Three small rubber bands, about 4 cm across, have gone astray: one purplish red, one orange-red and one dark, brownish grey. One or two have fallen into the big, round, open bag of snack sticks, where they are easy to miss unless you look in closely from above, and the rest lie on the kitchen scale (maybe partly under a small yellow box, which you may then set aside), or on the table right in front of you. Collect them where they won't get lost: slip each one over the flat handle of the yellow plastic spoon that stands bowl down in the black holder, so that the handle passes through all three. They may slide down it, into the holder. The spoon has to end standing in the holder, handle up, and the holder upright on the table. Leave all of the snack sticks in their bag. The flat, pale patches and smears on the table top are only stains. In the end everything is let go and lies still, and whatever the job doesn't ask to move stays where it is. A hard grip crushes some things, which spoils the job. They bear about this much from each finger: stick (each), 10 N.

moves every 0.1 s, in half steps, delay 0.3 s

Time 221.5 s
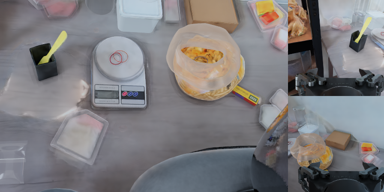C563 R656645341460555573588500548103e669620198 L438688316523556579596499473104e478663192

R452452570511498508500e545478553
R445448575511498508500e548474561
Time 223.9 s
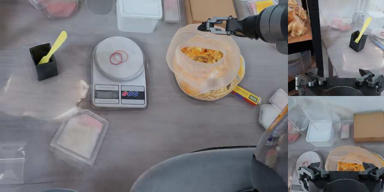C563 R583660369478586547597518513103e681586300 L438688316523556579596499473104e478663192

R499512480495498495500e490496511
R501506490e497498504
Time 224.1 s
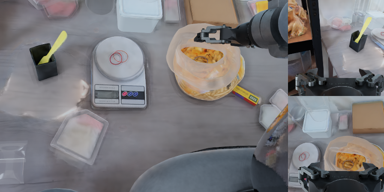C563 R582664364483590541598513512103e678585304 L438688316523556579596499473104e478663192

hold
hold
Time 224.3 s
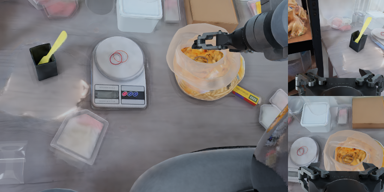C563 R582665361486591538599510512103e676584306 L438688316523556579596499473104e478663192

hold
hold
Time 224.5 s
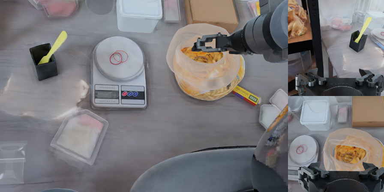C563 R582666360486592537599510512103e676584306 L438688316523556579596499473104e478663192

R499516510496508497460
R497532520494514497460
R501542524492516497460
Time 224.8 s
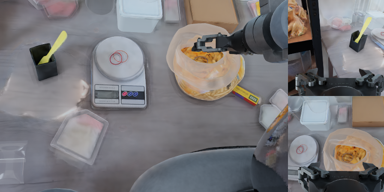C563 R582666360486592537599510512103e676584307 L438688316523556579596499473104e478663192

R505544523492518499460
R503542521492518497460
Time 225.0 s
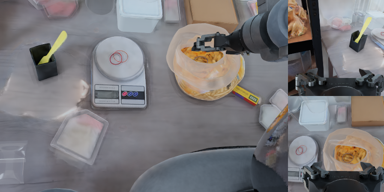C563 R582668361488592537599509509084e674584309 L438688316523556579596499473104e478663192

R501542518490516497460
R500526512494508497475
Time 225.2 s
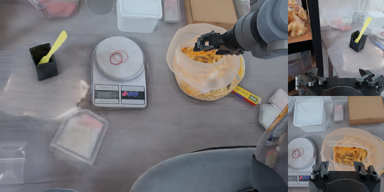C563 R582672363491593535600509503056e672585312 L438688316523556579596499473104e478663192

R503524508494508497489
R499526504492508499500e488522516
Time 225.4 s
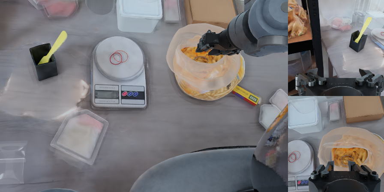C563 R582675365493594533600509497034e670585314 L438688316523556579596499473104e478663192

R499526504492506499500e490526515
R499516504
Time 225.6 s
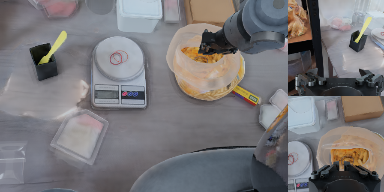C563 R581678366495595531599508493010e667586317 L438688316523556579596499473104e478663192

R500512502498504498500
R500514502496504497500
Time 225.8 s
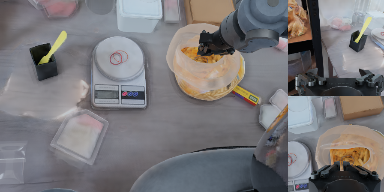C563 R581680366496596529599507491008e666588318 L438688316523556579596499473104e478663192

R498514502
R502514502496502499500
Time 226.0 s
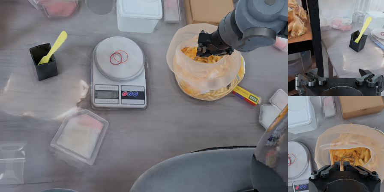C563 R581682367497596527599507489008e666589319 L438688316523556579596499473104e478663192

R500514500496502499500e497520506
R500512500496504497500e495522505
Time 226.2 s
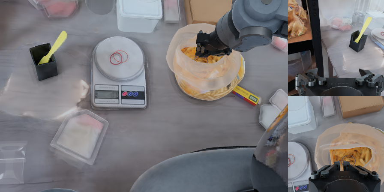C563 R581683367498596527599506488008e665590320 L438688316523556579596499473104e478663192

R498512502
R498506502
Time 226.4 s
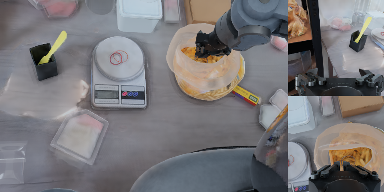C563 R581684367498597525599506487008e664591320 L438688316523556579596499473104e478663192

hold
hold
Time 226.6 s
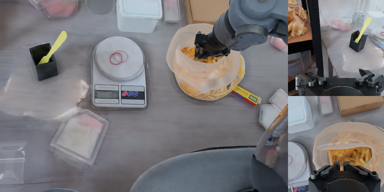C563 R581685367499597524599505486008e664593321 L438688316523556579596499473104e478663192

hold
hold
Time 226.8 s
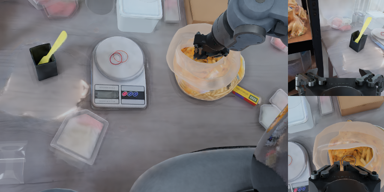C563 R581686367499597524599504485008e663593321 L438688316523556579596499473104e478663192

R502510502498500502500
R501520504496500501500
R504518503
R502512500
R500508498
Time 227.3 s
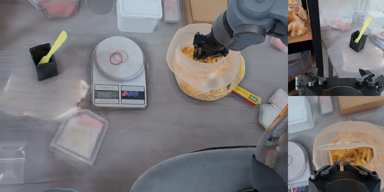C563 R581687367499597523599505485008e663593321 L438688316523556579596499473104e478663192

R500508498
R500506500e500518500
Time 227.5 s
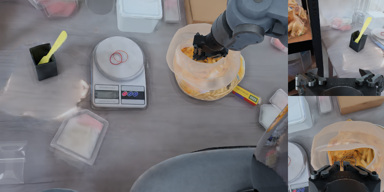C563 R581688367499597522599505485008e663594321 L438688316523556579596499473104e478663192

R498504500e500518500
R500502498498500500492
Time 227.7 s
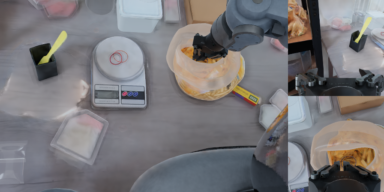C563 R581689367499597522599505485008e663594321 L438688316523556579596499473104e478663192

R502498500500500500492
R501474504508496503500
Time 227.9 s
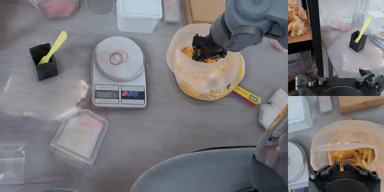C563 R581690367499597522599505485008e663596322 L438688316523556579596499473104e478663192

R503452508514492504500
R495432505520482505500
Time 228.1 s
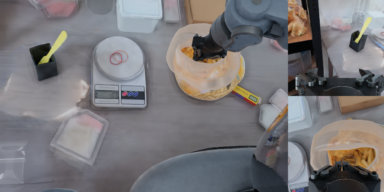C563 R581690367499598522599505485004e663597321 L438688316523556579596499473104e478663192

R488426500521476507500
R484436496519478507500
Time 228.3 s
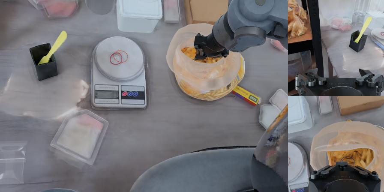C563 R582687368498597525599506487000e665596320 L438688316523556579596499473104e478663192

R486448496516480504500
R491472495508488501500
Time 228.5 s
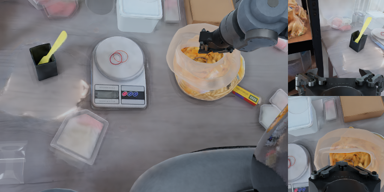C563 R582680369494595532599508494000e668594317 L438688316523556579596499473104e478663192

R496490497
hold
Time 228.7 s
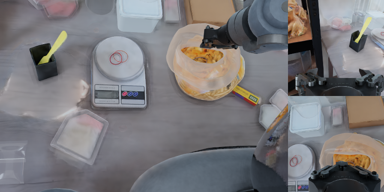C563 R580674369489592537599511502000e671592314 L438688316523556579596499473104e478663192

hold
hold
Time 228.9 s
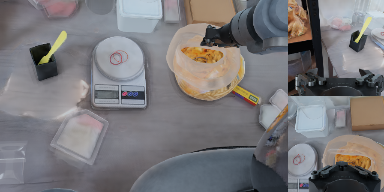C563 R580672369488591539599511506000e672592312 L438688316523556579596499473104e478663192

R502512498494506497514
R504526499491512493509
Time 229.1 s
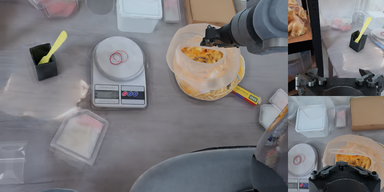C563 R579672369488591539599511506000e672592313 L438688316523556579596499473104e478663192

R506542499485518490507
R507546497483518490500
R506532501489512492500
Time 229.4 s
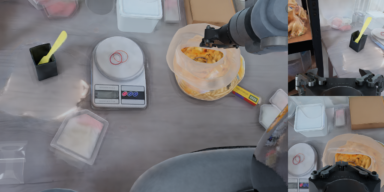C563 R580672368489592538599510504002e672592313 L438688316523556579596499473104e478663192

R504526501491508495500
R504528499491508495500
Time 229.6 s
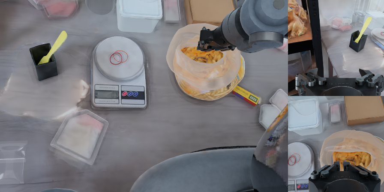C563 R580677368496594533600506496009e667592318 L438688316523556579596499473104e478663192

R504526501491508495500
R502520498493506495500
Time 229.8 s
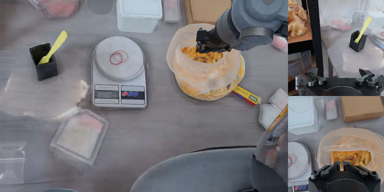C563 R580680368499596530600503492009e664593321 L438688316523556579596499473104e478663192

R502516500494504497500
R502516498494502497500
